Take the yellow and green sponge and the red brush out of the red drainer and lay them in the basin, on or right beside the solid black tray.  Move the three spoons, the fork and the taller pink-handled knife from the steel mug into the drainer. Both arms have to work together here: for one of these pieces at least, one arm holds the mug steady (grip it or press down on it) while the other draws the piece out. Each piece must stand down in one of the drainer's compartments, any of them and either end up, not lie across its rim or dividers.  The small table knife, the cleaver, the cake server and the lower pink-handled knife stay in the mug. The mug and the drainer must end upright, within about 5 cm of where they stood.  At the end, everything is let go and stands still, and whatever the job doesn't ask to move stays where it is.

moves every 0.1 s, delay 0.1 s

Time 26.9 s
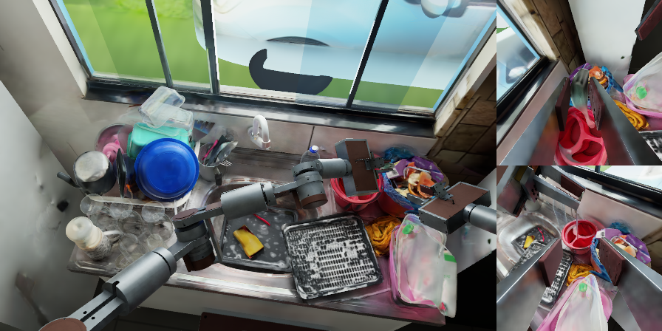C559 R613747375459565564585501553041e694731271 L599749398587540527516529406020e458738349

hold
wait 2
L499511498501500501490
L498523497501501503490
L497536498
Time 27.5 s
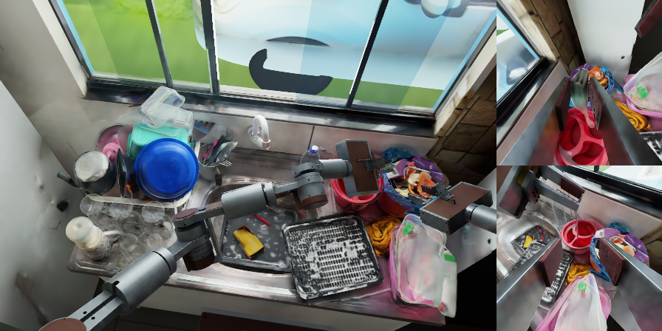C559 R613747375459565564585501553041e694730270 L599751397587540527515530406020e458739349

L497542499500500502490
L497546501e501529487
L498544501e501527486
L498536501
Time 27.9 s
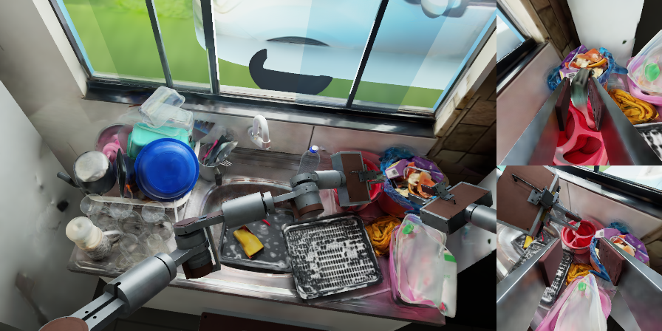C559 R613747375459565564585501553041e694730270 L598769398586543527514531406020e457747346

L499526501
L500520501
L500517500
L500509500
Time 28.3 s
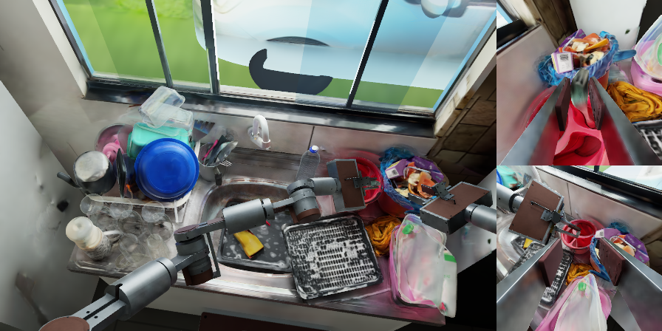C559 R613747375459565564585501553041e694730270 L597779399586543527515530406020e457752344

L500503500
hold
hold
L500500500500500500516
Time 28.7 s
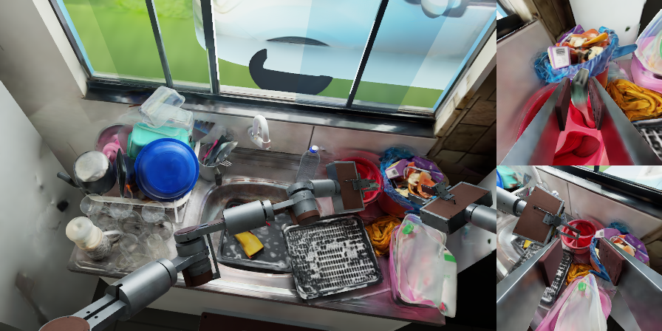C559 R613747375459565564585501553041e694730270 L597781398586543527515530406020e457752343

L500500500500500500516
L500500500500500500508
hold
hold
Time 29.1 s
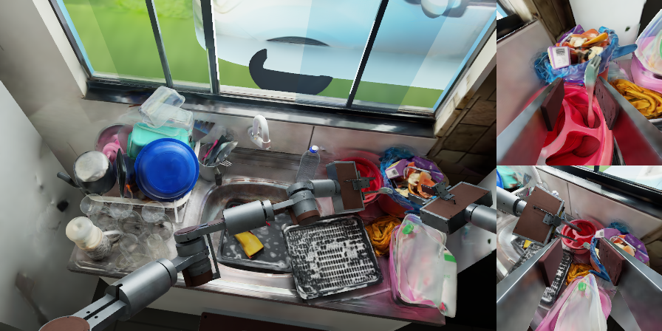C559 R613747375459565564585501553041e694730270 L597781398586543527515530406035e457752343

hold
L492493497
L485487495
L471486496502499501500
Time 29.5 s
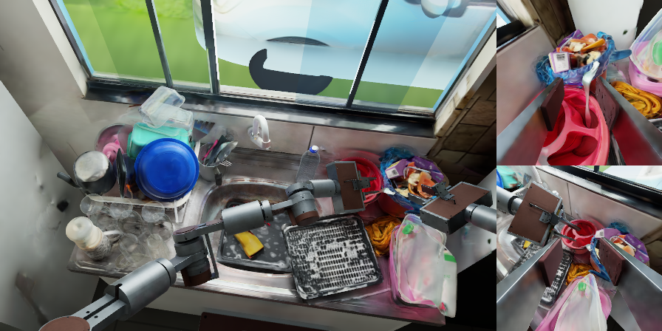C559 R613747375459565564585501553041e694730270 L596778397587542527514530406035e455754343

L460486497504498503500e470530498
L447497503508495506500e467536492
L440506508511492508500
L436511510513491510500
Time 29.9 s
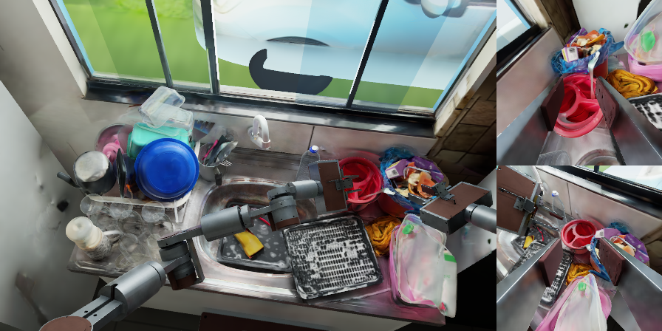C559 R613747375459565564585501553041e694730270 L578774397582545535517540410035e442765343

L436510509512492510500
L435509509512492510495e468531483
L436509509513492510495e472533477
L437510508512491509500
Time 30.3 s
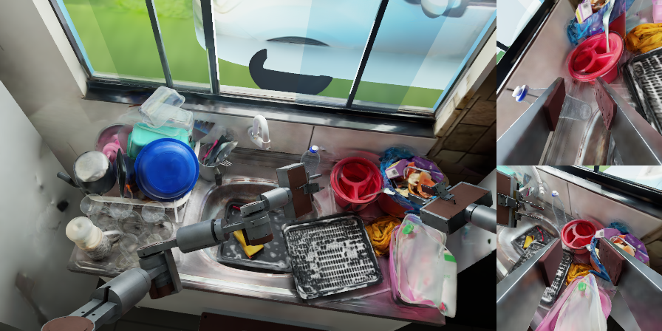C559 R613747375459565564585501553041e694730270 L551778400570548553520559421032e426776339

L436510509512491510500
L436509508513492510500e470524477
L436508508513492510500e472527471
L436509508512491510495
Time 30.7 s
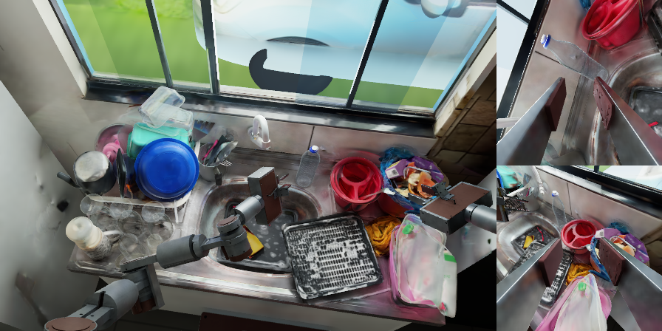C559 R613747375459565564585501553041e694730270 L524781404556545570519575437031e413786331

L436509508513491510495
L435508508514490511500e468520468
L436508507515490512500e471521463
L441508505515490511500
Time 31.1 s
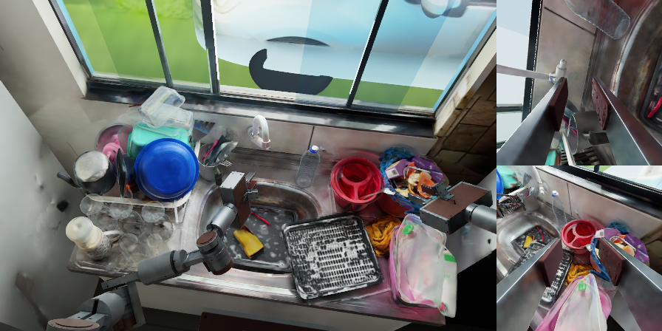C559 R613747375459565564585501553041e694730270 L497783407538536585513589456027e400794320

L445508505515490512500
L463507511512492509500e489510476
L480507517508495506500e502509482
L494505517503498503500
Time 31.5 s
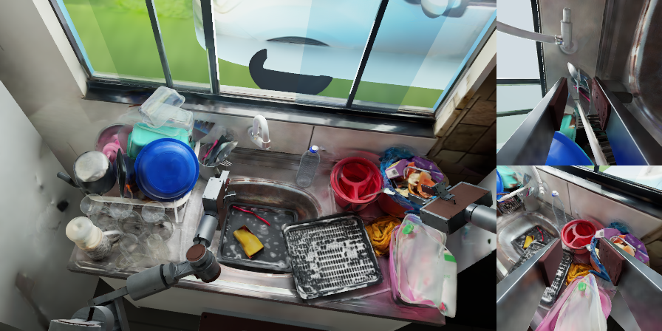C559 R613747375459565564585501553041e694730270 L478786411522523595504597475026e392798310

L501504515
L501501509
L500500503e504502496
Le504503495
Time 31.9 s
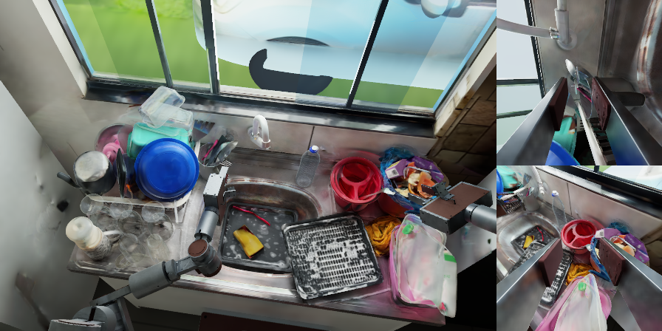C559 R613747375459565564585501553041e694730270 L477788416521522595502597477026e393798309

hold
hold
hold
L503501507497498503493
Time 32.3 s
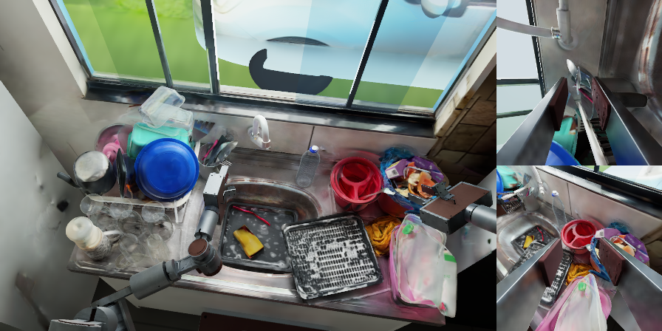C559 R613747375459565564585501553041e694730270 L478788416521522595502597477026e394799309

L505501515493497507493
L506500516495498505500
L505501515e516499505
L503503514e512501499
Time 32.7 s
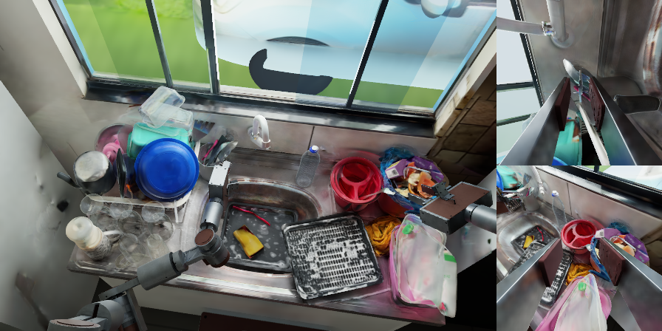C559 R613747375459565564585501553041e694730270 L479788421516529594497596471020e400797315

L503504513
L501502507500500500480
L500500502500500500480
hold
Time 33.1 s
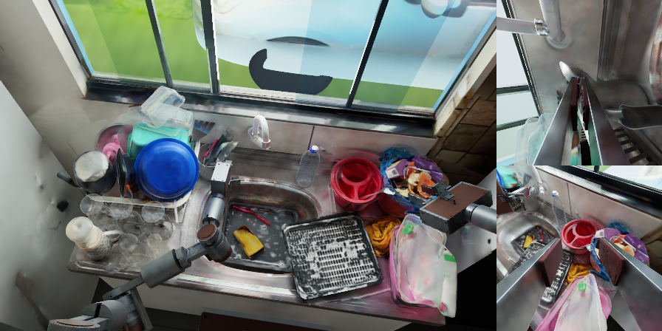C559 R613747375459565564585501553041e694730270 L480790425516530594496595470003e402797315

hold
hold
hold
hold
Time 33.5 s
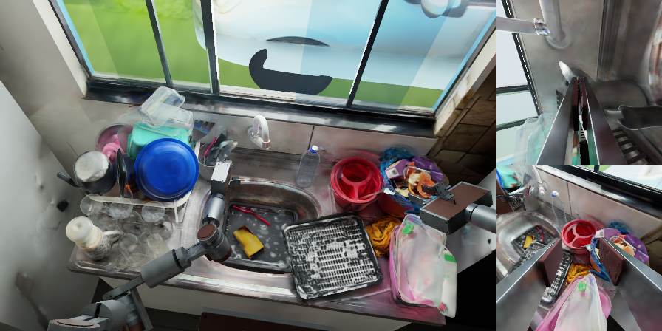C559 R613747375459565564585501553041e694730270 L480790425516530594497595470002e402797315

hold
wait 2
L503489498
L505478497
L505467497
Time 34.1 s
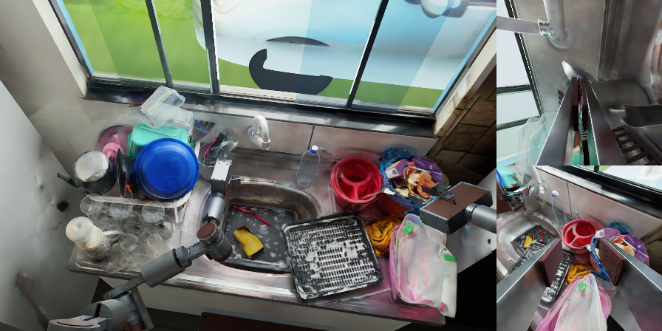C559 R613747375459565564585501553041e694730270 L480787425516530594497595470002e403796316

L505460497
L504449498
L503441499
L516449491498503499498
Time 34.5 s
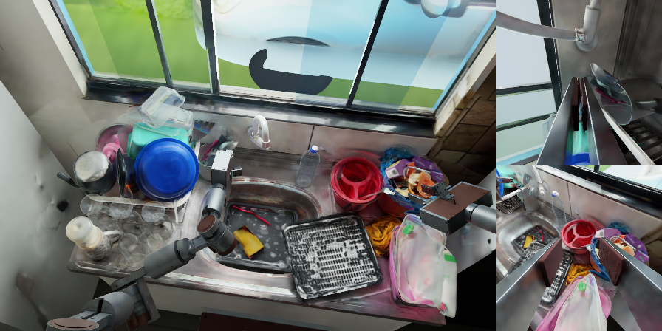C559 R613747375459565564585501553041e694730270 L482769424516530594496595470002e409792323

L529460482497506498498
L545479472495511498498
L555495466493514498498
L560499466493514497498
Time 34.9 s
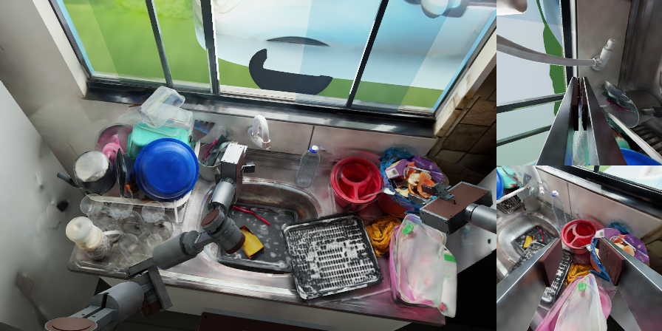C559 R613747375459565564585501553041e694730270 L496756415527535590494594465002e420786330

L561496468493514497498
L563492472492514498498
L564489475492514498498e529475517
L565486479493514498498e526469521
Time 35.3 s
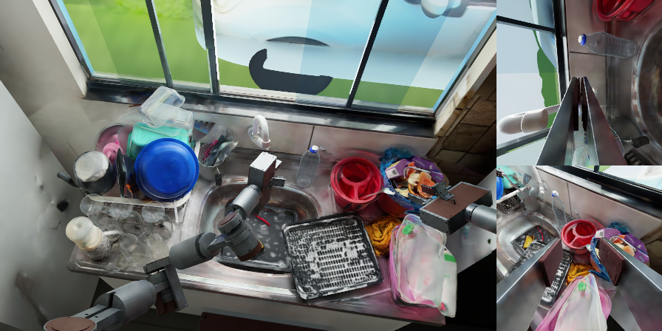C559 R613747375459565564585501553041e694730270 L522754403546543577489589456002e434781331

L564485482494513499498
L565486483494513498498
L566487485493513498498e524463519
L567489488493514497498e518459522
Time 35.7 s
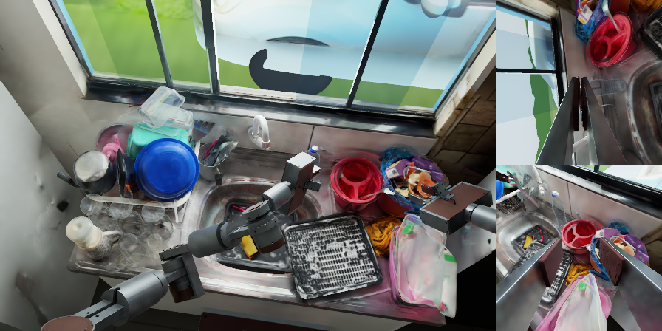C559 R613747375459565564585501553041e694730270 L550749395561549562482585450002e446769338

L566489490494514496498
L564495491494514494498
L563499493494514492498e514470510
L551504496494512492498e505474512
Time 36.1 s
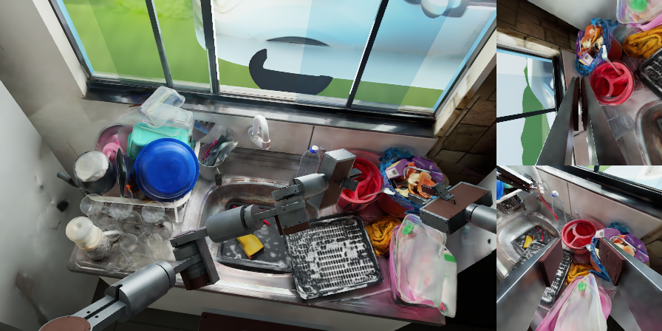C559 R613747375459565564585501553041e694730270 L578747391576549543477582447002e454756342

L540507499495511492498
L528508499496508493498
L519506500497506495498
L510503500499503498498
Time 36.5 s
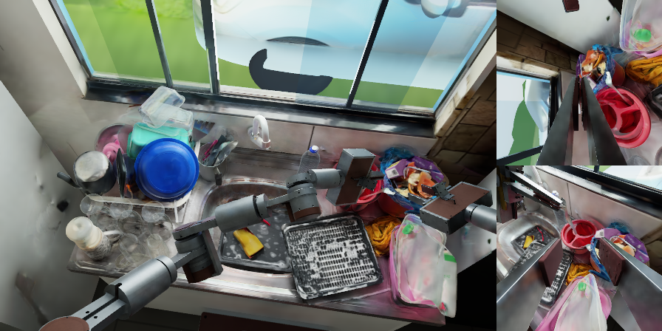C559 R613747375459565564585501553041e694730270 L593750391586543528477581445002e456750345

L502500500
hold
hold
hold
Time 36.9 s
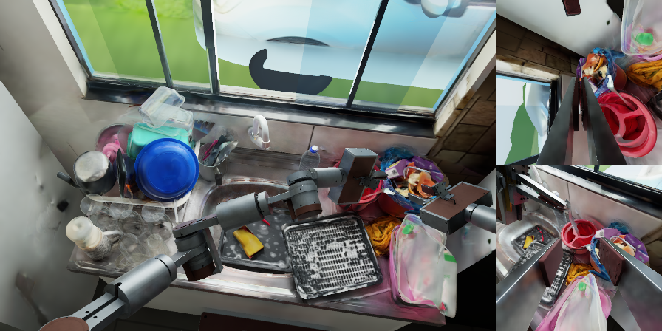C559 R613747375459565564585501553041e694730270 L595750391587542526477581445002e457748346

hold
L501510499499500502498
L502519498498500505498
L502528497497501507498
L502533497498501508498
L501539500499500505498
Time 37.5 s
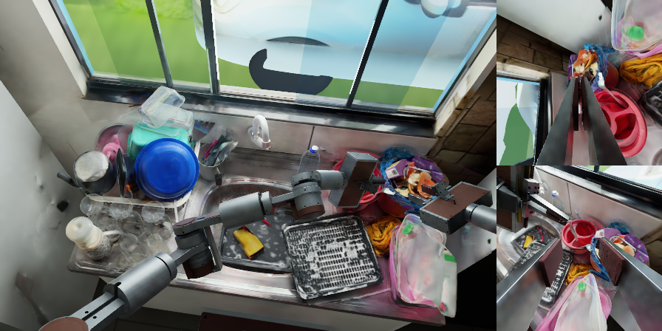C559 R613747375459565564585501553041e694730270 L595759390583549524471577443002e457746346

L499541503
L498541503
L499537502
L500529502
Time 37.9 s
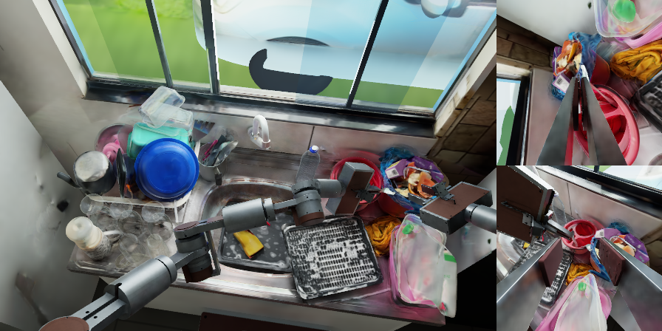C559 R613747375459565564585501553041e694730270 L596775390582552524469576443002e457749344

L500523502
L500518501
L500515501
L500508500
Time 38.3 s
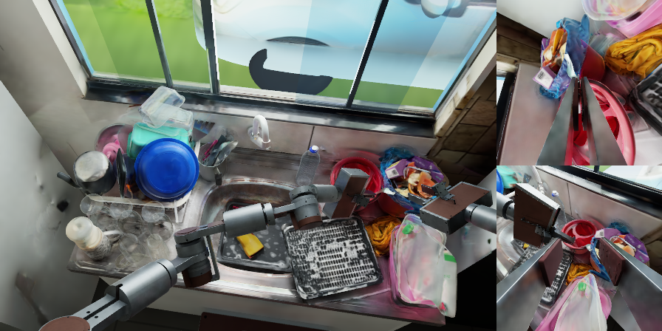C559 R613747375459565564585501553041e694730270 L595784392582552524469576443002e457753343

L500503500
hold
hold
hold
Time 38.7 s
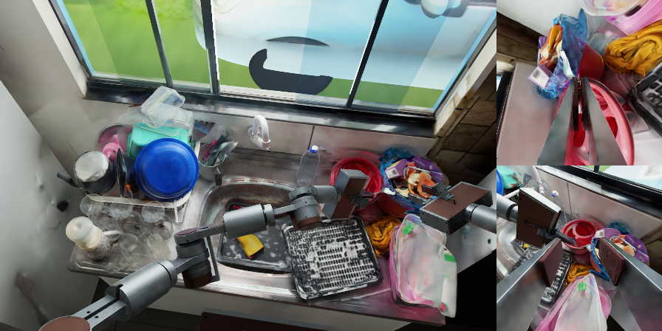C559 R613747375459565564585501553041e694730270 L595785392582552524469576443002e457754342

L500500500500500500522
L500500500500500500522
L500500500500500500511
hold
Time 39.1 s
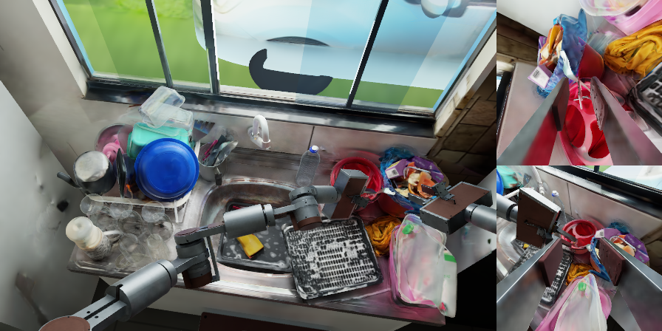C559 R613747375459565564585501553041e694730270 L595785392582552524469576443023e457754342

hold
hold
L492492497
L485485495
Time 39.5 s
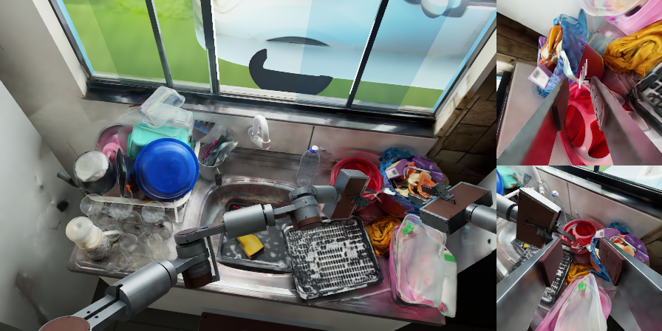C559 R613747375459565564585501553041e694730270 L595784391582551524469576443023e456755342

L470482497499497500500
L459480498498494499500e470529497
L445488504497489498500e465541489
L437495508495485497500
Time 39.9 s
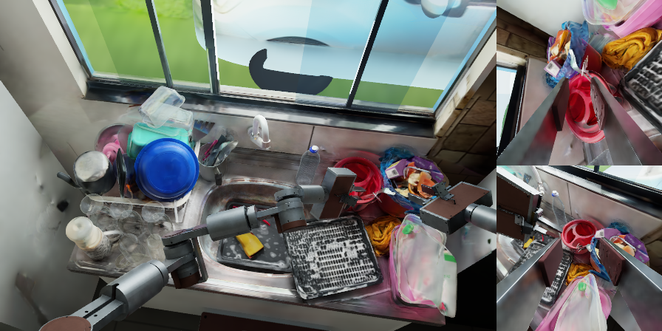C559 R613747375459565564585501553041e694730270 L582776389581551528474575440023e446762343

L432501512495483498500
L433500512495483498500
L434501513494483498506
L434501515494483498506
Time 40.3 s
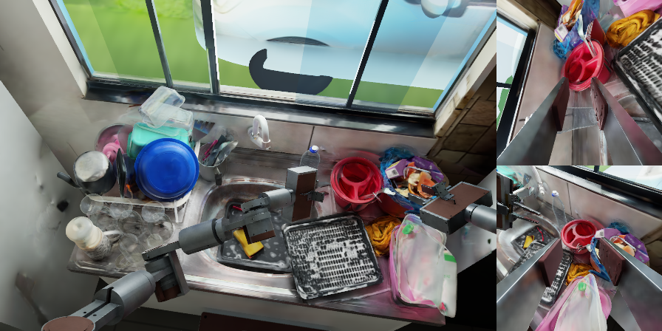C559 R613747375459565564585501553041e694730270 L554775394575551543493571430025e430776338

L435501518494483498500
L436502520494483498500
L437501523493484498500
L438501527492484498500
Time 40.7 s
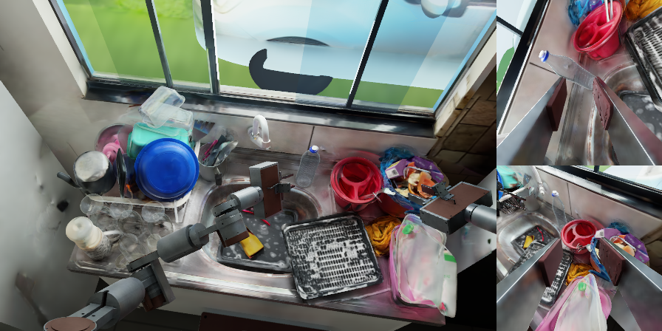C559 R613747375459565564585501553041e694730270 L527775401564553556513564424029e419783333

L440500531492484498505
L442500533491485499505
L443500535490485499500e479487514
L444499538490484499500e479484516
